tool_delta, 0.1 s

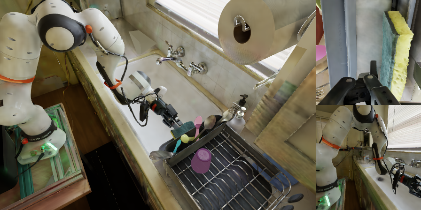R 98 688 466, 65 12 -75, -9 99 8, 49. Camera 934, 0 76 65, 100 0 0

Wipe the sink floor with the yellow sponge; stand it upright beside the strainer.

R491503513503500501501
